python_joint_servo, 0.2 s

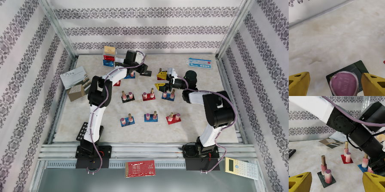R joints 14 101 45 55 -64 1, 358 -65 205, 22 98 -1, 98 -22 0, 58. L joints -23 136 108 -11 10 7, 578 33 83, 64 -44 -63, -57 -82 1, 59. Camera -174 0 957, 50 1 -87, 0 -100 -2
right.servo_j([0.241, 1.759, 0.788, 0.966, -1.117, 0.014])
right.gripper.move(0.058)
left.servo_j([-0.397, 2.378, 1.888, -0.198, 0.172, 0.125])
left.gripper.move(0.059)

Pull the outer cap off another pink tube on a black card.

left.servo_j([-0.408, 2.383, 1.893, -0.218, 0.171, 0.124])
left.gripper.move(0.058)
